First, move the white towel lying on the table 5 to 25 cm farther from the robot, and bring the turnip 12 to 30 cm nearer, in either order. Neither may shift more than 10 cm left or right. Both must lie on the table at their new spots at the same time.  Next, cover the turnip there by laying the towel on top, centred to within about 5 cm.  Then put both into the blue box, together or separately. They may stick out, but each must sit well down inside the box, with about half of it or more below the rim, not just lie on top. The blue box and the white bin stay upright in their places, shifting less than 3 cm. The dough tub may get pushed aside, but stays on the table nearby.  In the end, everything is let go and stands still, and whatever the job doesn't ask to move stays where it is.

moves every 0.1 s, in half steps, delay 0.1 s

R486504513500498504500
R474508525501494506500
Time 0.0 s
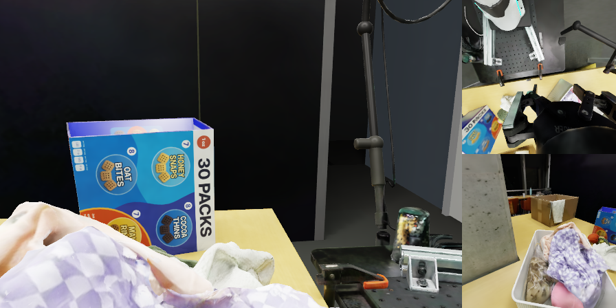C512 R559514334504599489500489401088e665418384

R446516554502488513500
R423522581502484519500
R402530602505480524500
R392534613504476527500
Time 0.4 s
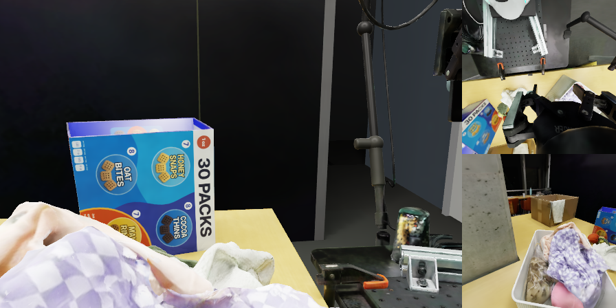C512 R552516340497599489505489401088e664417383

R387536617507474528500
R386536620507474528500
R386536620507474528500
R384538619507472528500
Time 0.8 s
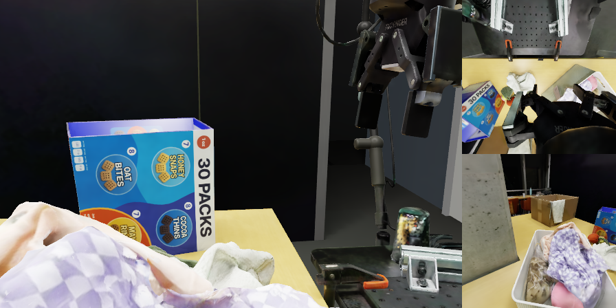C512 R536521357484598489517492402088e656414382

R391536611506474526500
R398534603507476523500
R418526583509480518500
R432516561507484514500
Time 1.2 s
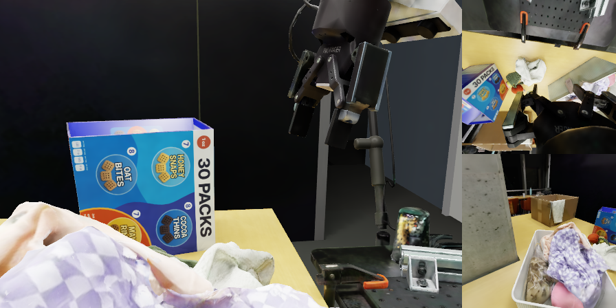C512 R522526372472595488529496404088e645410383

R453506531504488509500
R468500513503492505500
R478496501501494502500
R484492499
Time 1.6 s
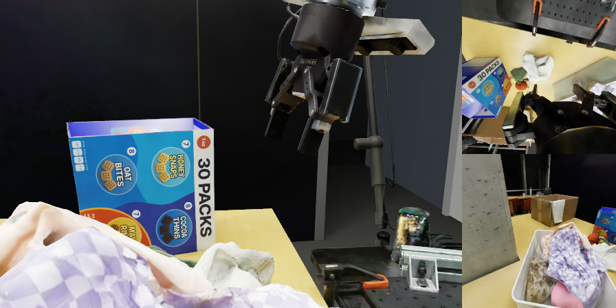C512 R517528379469594489533500406088e638409384

R484492499
R487492500
R489494501
R493498499
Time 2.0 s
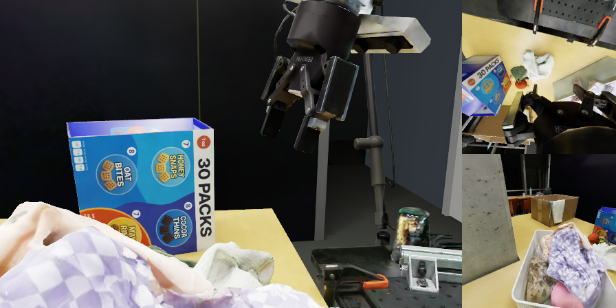C512 R515527378468594489534500406088e637409384

hold
hold
hold
hold
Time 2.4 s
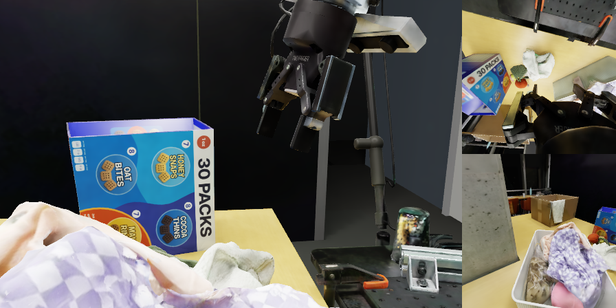C512 R514527378468594489535500406088e636409384

hold
hold
R486504507
R468510513502500499500
